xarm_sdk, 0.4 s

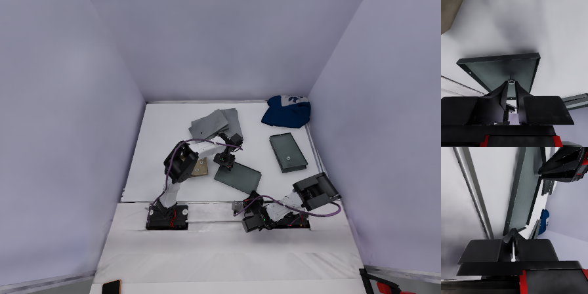R 94 -135 21, 80 31 -52, 55 -1 84, 0. L 236 -16 37, 0 1 -100, 88 -48 -1, 18. Camera -167 40 969, 50 -1 -87, -1 -100 0
right.set_servo_cartesian([94.1, -135.4, 21.1, 121.6, -10.4, 105.0])
right.set_gripper_position(0)
left.set_servo_cartesian([235.9, -16.3, 37.0, -179.7, -0.4, 61.4])
left.set_gripper_position(173)

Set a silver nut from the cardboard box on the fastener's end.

right.set_servo_cartesian([94.0, -137.2, 19.3, 122.7, -9.7, 104.6])
left.set_servo_cartesian([236.8, -18.5, 32.0, -179.0, -0.7, 61.4])
left.set_gripper_position(0)
